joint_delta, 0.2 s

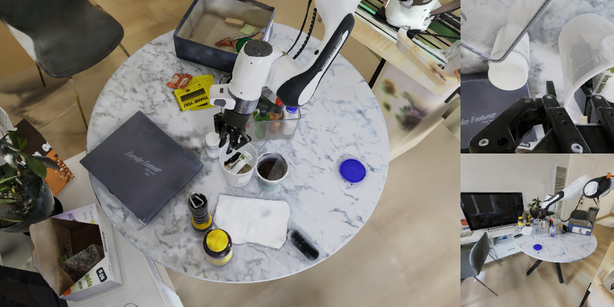R joints -3 64 0 -58 7 146 -9, 866 -28 124, 37 6 -93, -2 100 5, 29. Camera 1200 360 1094, -30 -33 -89, -74 67 0

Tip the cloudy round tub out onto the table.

R501500499500499500501499
